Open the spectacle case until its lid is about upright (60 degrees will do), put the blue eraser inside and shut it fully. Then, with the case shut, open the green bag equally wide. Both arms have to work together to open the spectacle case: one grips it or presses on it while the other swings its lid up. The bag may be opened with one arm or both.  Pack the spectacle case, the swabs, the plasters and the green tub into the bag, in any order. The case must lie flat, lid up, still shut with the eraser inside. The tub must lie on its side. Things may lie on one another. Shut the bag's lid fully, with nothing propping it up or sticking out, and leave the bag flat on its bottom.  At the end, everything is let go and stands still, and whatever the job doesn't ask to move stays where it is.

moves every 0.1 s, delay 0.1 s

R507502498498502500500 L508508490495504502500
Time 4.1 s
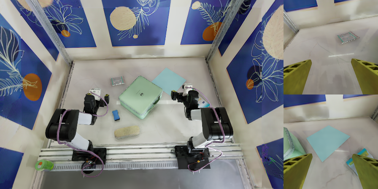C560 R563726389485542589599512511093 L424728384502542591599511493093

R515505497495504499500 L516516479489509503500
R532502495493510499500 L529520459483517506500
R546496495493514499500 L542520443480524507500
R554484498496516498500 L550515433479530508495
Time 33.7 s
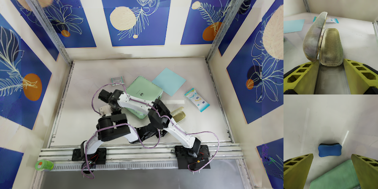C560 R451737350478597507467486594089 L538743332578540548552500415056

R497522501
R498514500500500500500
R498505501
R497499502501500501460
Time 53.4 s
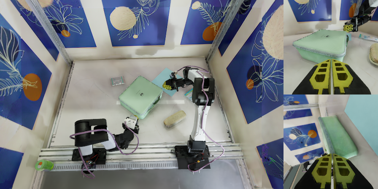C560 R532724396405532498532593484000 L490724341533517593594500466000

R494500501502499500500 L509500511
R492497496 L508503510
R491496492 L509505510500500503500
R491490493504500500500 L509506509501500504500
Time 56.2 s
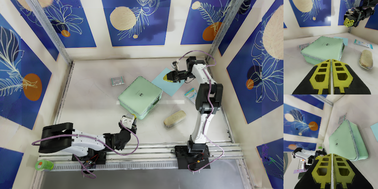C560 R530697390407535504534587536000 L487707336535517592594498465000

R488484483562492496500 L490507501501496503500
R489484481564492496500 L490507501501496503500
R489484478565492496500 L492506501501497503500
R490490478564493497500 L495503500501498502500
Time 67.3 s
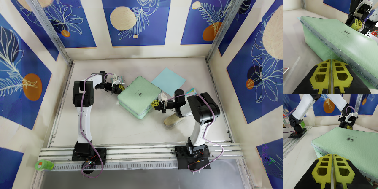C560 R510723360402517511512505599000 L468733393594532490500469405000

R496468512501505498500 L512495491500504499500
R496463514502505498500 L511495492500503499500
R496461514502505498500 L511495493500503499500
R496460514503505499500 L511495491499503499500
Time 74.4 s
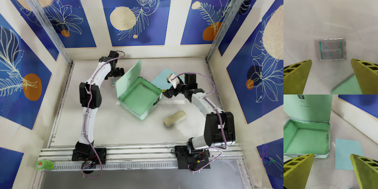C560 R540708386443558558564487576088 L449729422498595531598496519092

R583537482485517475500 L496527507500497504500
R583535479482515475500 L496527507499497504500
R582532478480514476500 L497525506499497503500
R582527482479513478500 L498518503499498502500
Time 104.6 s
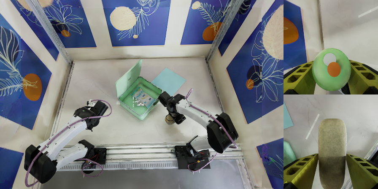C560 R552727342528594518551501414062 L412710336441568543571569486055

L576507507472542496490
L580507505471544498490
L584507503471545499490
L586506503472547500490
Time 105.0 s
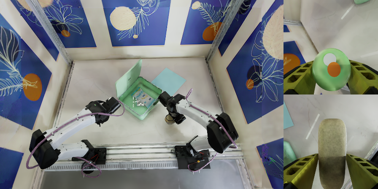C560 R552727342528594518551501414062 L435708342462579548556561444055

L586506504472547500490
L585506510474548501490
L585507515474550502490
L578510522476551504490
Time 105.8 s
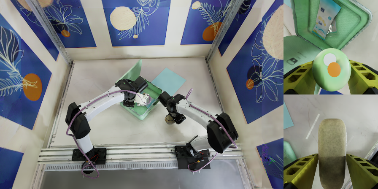C560 R552727342528594518551501414062 L481704363493592538479536409055

L527539534492523498490
L519552512492514497490
L521559504494508494490
L517564497493505494490
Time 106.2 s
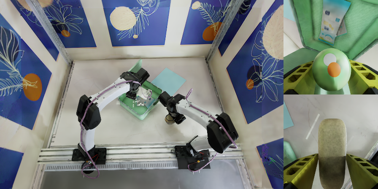C560 R552727342528594518551501414062 L484711376495593536461532414055

L514565493492504495490
L513557492493503495490
L512551492493503496490
L510539491493503496490
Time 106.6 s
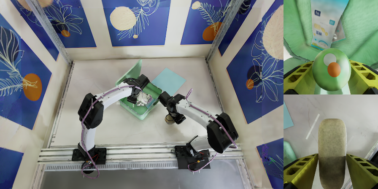C560 R552727342528594518551501414062 L484725376494594534459529413055

L510531490492503496490
L509525488492503496514
L509523488492503496513
L508524488492503496512
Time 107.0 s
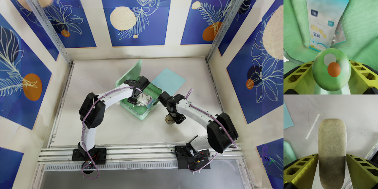C560 R552727342528594518551501414062 L485728376494594534459529413061

L508524488492503496500
L507524488492503497500
L507521488492502497500
L505518489493502498500
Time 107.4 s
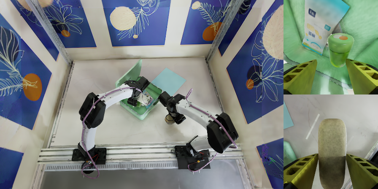C560 R552727342528594518551501414062 L485729375495594533459529413066

L504517489493501498500
L501510487492501500500
L499503485491501501500
L496484486492500502500
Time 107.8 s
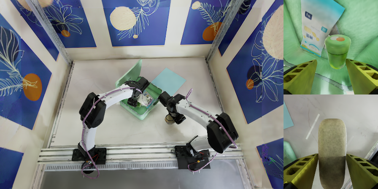C560 R552727342528594518551501414062 L486731373496596529458525413066

L495463488494500502500
L497444492497500501500
L499435495498499500500
L499442496500499499500
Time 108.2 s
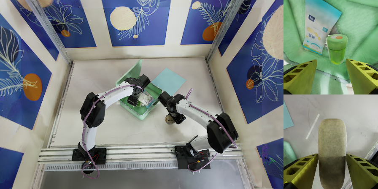C560 R552727342528594518551501414062 L487721374497596528458524413066

L500451496501500498500
L496471492
L494479491
L495482492
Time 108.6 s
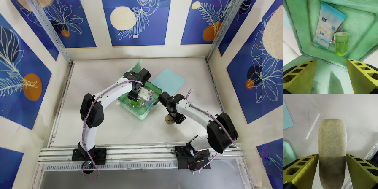C560 R552727342528594518551501414062 L488714375498596529458526413066

L497481493
L497481494
L498481494
L498483495
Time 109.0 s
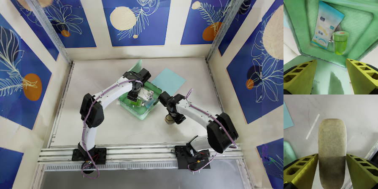C560 R552727342528594518551501414062 L487713375497596528458525413066

L498486496
L498489497
L499491498
L500493499
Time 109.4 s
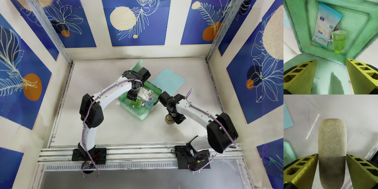C560 R552727342528594518551501414062 L487711374497596528458524413066

L500497500
L500501501
L501502501
L501502501
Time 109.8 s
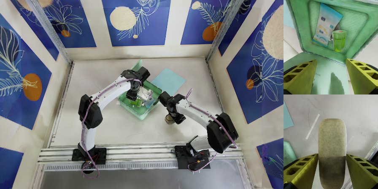C560 R552727342528594518551501414062 L486709373498596529458525413066

L501502501
L501502501
L501502501
L501502501
L501502501
L501502501
L503502492498493495500
L506502483497487490500
R500500499499499499490 L501501462492480484500
R500500498498498499490 L497498444489476479500
R494494501495489499490 L490489437488473474500
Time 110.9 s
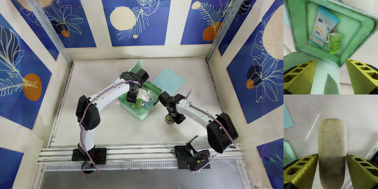C560 R552727342528594518551501414062 L485710366501597523471522407066

R489488504492481500490 L486483438488471471500
R476476514490469502490 L478480448489471469500
R466469521488459502490 L472479456489471469500
R458467528488452503490 L463482472492470470500
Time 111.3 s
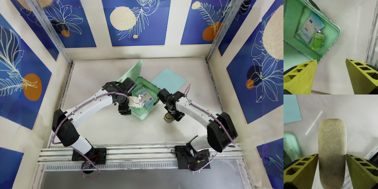C560 R547722346523595520566500425062 L477704345522596515502515401066

R455468530489448503490 L458484482494470472500
R455475530491447502490 L454496490498471475500
R455480530493446502490 L452504495500472477500
R454487530496447502490 L453519498502474481518
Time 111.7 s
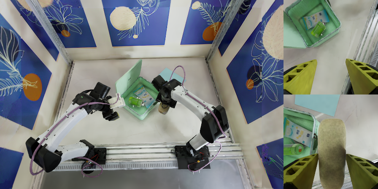C560 R532710360507597524595500469062 L456699337541588525543506410066

R453492532498447503490 L454526502503476484518
R451497534501447503490 L467527503503483489509
R449500537504447504490 L478523504503489493500
R447505539507447505490 L493513505504497496500
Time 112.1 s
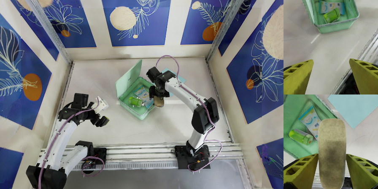C560 R521709369498597523599500512062 L442707336541584536566500425084

R445507542511447507490 L499508505504501497500
R444511545513450508490 L502503506504502498500
R443513548515454509490 L503503506504502498500
R454524540513468509490 L503504505504503499500
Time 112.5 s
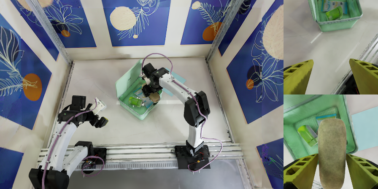C560 R510714379486596523583499556062 L440709335541583537568499427084

R465534530511482509490 L503504505503503499500
R477539518507491508490 L503504505503503499500
R483545510503495506490 L502503504503502499500
R485542507501496505490 L501502504
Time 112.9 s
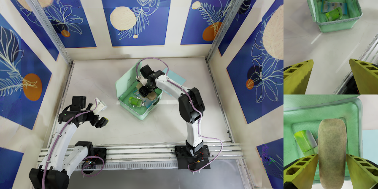C560 R504726385480594526572496570062 L441709336543582538567500426084

R487537506500497505490 L500500502
R487524505500497505490 L500499502
R488514504500498505490
R488508504500498506514
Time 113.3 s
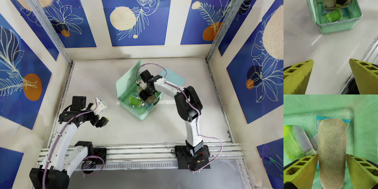C560 R504734385481595524571496570062 L441709337543581539566501425084

R489507504500498506512
R489507503500498505510
R490507502500498505500
R490508501499498504500
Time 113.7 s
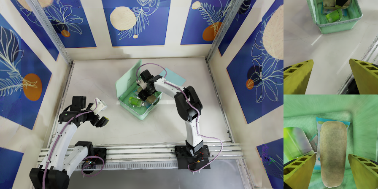C560 R504734385480595526571496570074 L441709337543581539566501425084

R490508500499498504500
R493509498498498503500
R496509496497498501500
R501500492496499499500
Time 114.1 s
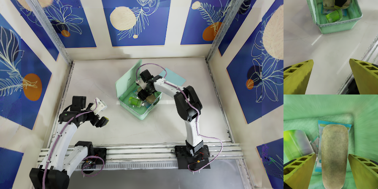C560 R502734386477594526571498571074 L441709337543581539566501425084

R504491489494499498500
R504472488494499498500
R503452490495499498500
R499445496499499500500
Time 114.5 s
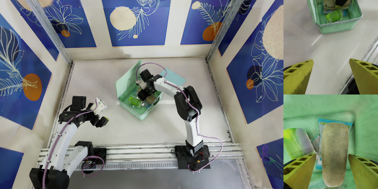C560 R502732385478595523571499571074 L441709337543581539566501425084

R496445501503499503500
R499461497
R502472494
R502476494
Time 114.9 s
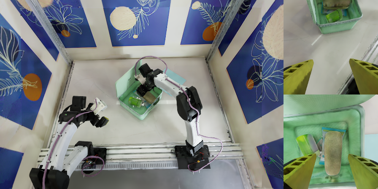C560 R501723387477594524570499571074 L441709337543581539566501425084

R501477495
R500476496
R500476497
R500478498
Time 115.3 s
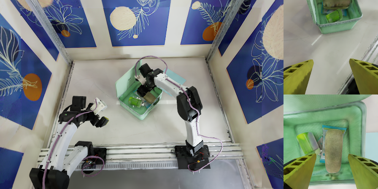C560 R502722386477595523570500571074 L441709337543581539566501425084

R499484499
R500494499
R500502499
R501505499
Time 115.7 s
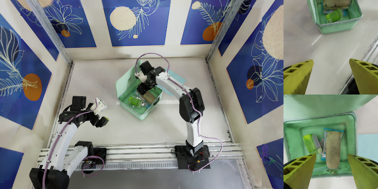C560 R501715386475593525570499571074 L441709337543581539566501425084

R500504500
R500504500
R500504500
R500504500
R500504500
R500504500
R500504500
R500504500
R503494494499500499485
R506484488498500500485
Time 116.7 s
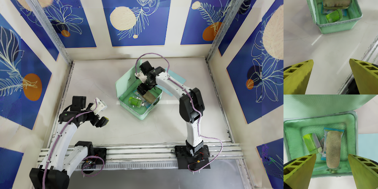C560 R502716386475594525570500571070 L441709337543581539566501425084

R507460482500500502473
R507435479504500506480
R497409486511499512470
R488396492515499517479
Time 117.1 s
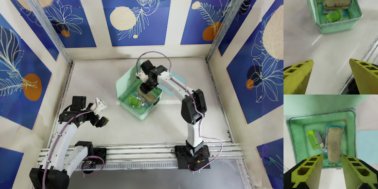C560 R504708382474593525570500572035 L441709337543581539566501425084

R474397501518497520476
R465406505518497522486
R455416513520496524490
R448421520521496527500
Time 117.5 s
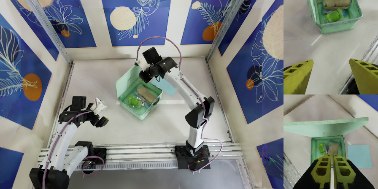C560 R495672384453577543567499575000 L441709337543581539566501425084

R439439532522496527500
R432456542522496527500
R436494543516497520500
R443518541511498515500
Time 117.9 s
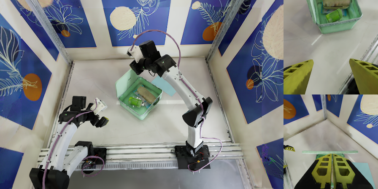C560 R481660392438558552563498577000 L441709337543581539566501425084

R457531531506499510500
R467537524503500507500
R487531506502500505500
R503523492501500503500
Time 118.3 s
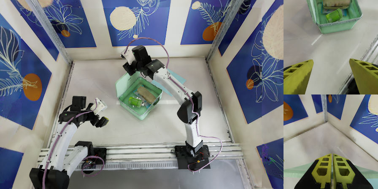C560 R471673400434552554562498578000 L441709337543581539566501425084

R522524476498500499500
R534532467494500495500
R541542462492499493500
R542549461492499492500
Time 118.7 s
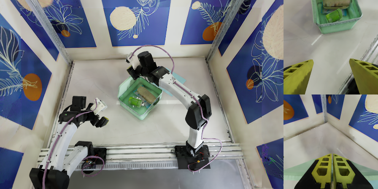C560 R479675393434551555563498577000 L441709337543581539566501425084

R540556463492498491500
R539557467494498492500
R535548472497499495500
R534537477500500498500
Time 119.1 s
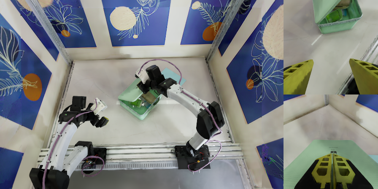C560 R494696379441567546562501579000 L441709337543581539566501425084

R526525484504500501500
R521520489505499502500
R517519492506499502500
R515521494506500503500
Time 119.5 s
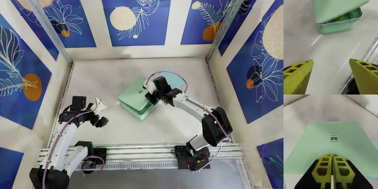C560 R505711370445572542562501578000 L441709337543581539566501425084

R509520498506500503500
R503517503507500504500
R498515507507500505500
R498520506506500504500
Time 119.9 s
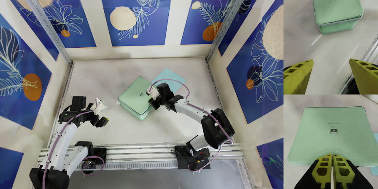C560 R509721366446573542562501578000 L441709337543581539566501425084

R499517505503500502500
R500512504
R502513500499501499500
R504514498
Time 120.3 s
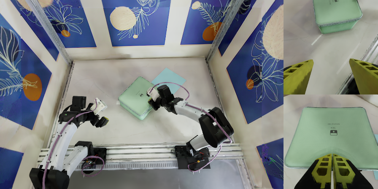C560 R508723367444569545562500579000 L441709337543581539566501425084

R505510496497501498500
R506506494496501497500
R509500491495500496540
R512494487493500496540
R518479482494500496540
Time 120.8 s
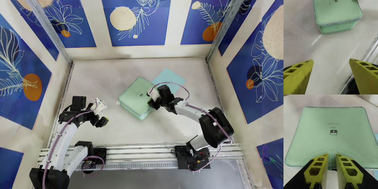C560 R509723367444571544562500579028 L441709337543581539566501425084

R522464479496500498540
R517454488502500501532
R510454497505500504513
R504471500504500503500
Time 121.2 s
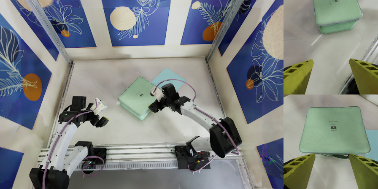C560 R515714362446572543562501578079 L441709337543581539566501425084

R502486500
R500491500
R499490502
R499489503502500502500
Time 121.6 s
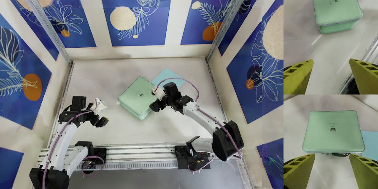C560 R516711361446572543562501578080 L441709337543581539566501425084

R498488503503500502500
R498488504503500502500
R498490503503500502500
R499494502
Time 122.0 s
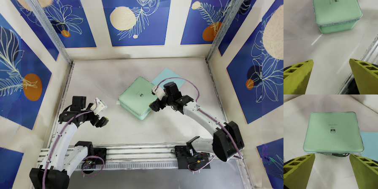C560 R516709362445571543562500578080 L441709337543581539566501425084

R500498501
hold
hold
hold
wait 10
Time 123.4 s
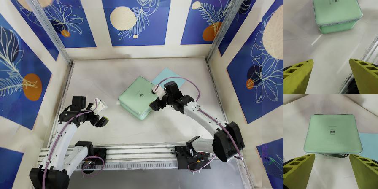C560 R516708362444570544562500578080 L441709337543581539566501425084

done
